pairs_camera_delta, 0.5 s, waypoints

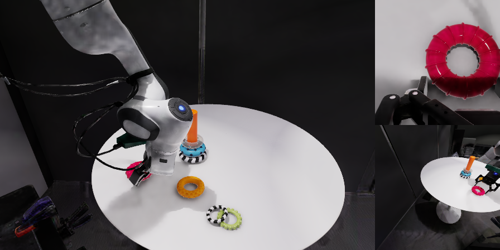R -144 175 788, -38 62 69, 60 -40 69, 88. Camera 537, -2 -88 -48

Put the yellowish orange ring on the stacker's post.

position x=+21 y=-26 z=-29 rotation rx=+0.3 ry=-0.1 rz=+0.1
